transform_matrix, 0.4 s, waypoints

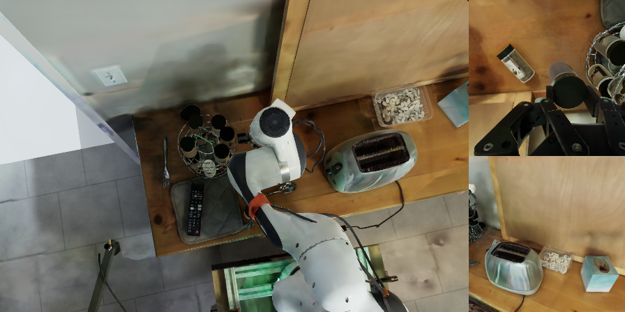R 449 95 198, 16 2 -99, -1 100 2, 43. Camera 121 218 1448, 22 -3 -97, -13 -99 0
matrix: -0.987 -0.006 0.160 0.449 -0.002 1.000 0.022 0.095 -0.160 0.022 -0.987 0.198; gripper: 0.043

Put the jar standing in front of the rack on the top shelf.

matrix: -0.987 -0.007 0.164 0.526 -0.002 1.000 0.031 0.145 -0.164 0.030 -0.986 0.278; gripper: 0.003
